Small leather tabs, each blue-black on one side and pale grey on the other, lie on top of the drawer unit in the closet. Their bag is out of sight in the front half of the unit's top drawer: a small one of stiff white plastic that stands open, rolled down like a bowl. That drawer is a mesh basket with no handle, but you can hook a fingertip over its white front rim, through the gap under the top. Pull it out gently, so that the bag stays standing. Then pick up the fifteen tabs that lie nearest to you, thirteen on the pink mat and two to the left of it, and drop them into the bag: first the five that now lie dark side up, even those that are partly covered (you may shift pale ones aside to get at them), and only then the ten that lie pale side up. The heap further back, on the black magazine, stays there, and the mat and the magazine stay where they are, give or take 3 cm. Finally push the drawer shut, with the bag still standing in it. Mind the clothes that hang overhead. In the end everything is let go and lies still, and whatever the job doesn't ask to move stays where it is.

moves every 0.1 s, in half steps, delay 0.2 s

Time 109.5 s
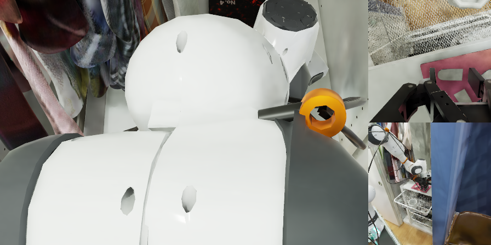C564 R533714347500600499403500526048e499570266

R505526518
R505526518
R507524519
R507522519
R507518519
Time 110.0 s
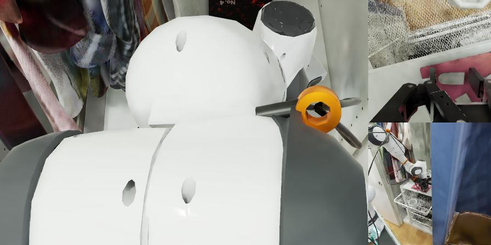C564 R533716347500600499404500527048e499571267

R506518520
R504516520
R505516518
R505512513
R502508510
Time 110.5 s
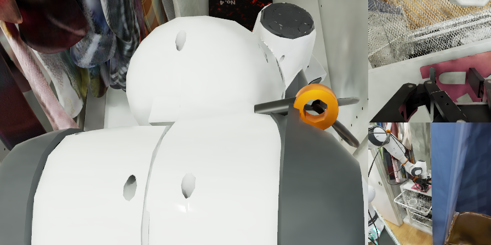C564 R533718348500600500404500527048e499572268

R501506507
R502506505
R502506505
R502506505500500500460
R502506505500500500460
R501506503500500500460
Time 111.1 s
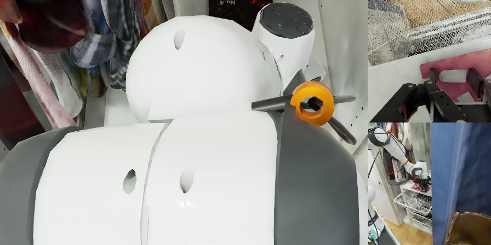C564 R533718348500600500404500527047e499573269

R494502499498498499464e499508506
R494502499498498499465
R494502499498498499465
R494502499498498499465
R494502499
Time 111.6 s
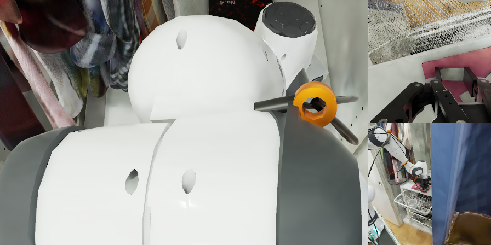C564 R534718349501600501404500528035e499572268

R494502499
R494502499
R489470495
R487438490
R458428442496492500490
R432424392491488500490
R407444341486484502490
R393464311482480505490
R401512317482478505490
R416554332483476503490
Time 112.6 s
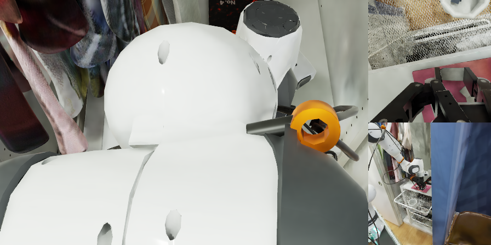C564 R526711341501600499402502521035e497566262

R446604377486474502490
R468640415487472500490
R487632450488474501490
R503616473489476500490e500574583
R509572491493484501490e506550553
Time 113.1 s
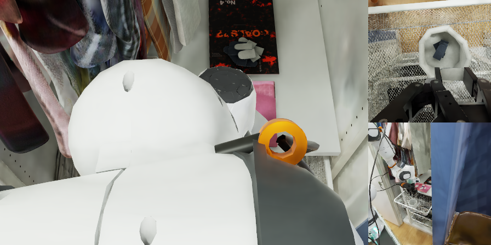C564 R512725317499599489400500507035e494564259

R507534503497490503490
R506506507499492502490
R504492506
R500490500
R500492496
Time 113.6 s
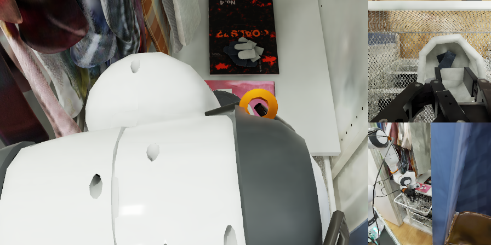C564 R512738315501599485400501501035e494573269

R500492496
R501492494
R500492496
R500492496
R501492494
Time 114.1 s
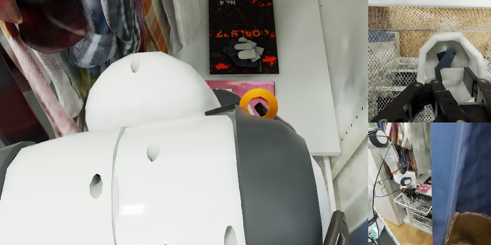C564 R512738315501599485400500499035e494573269

R501494494
R501494492
R501496492
R502498495
R502498496
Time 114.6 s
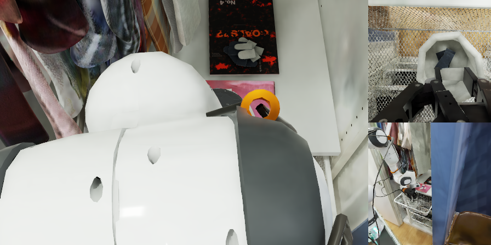C564 R512737315500599486400500498035e494573268

hold
hold
hold
hold
hold
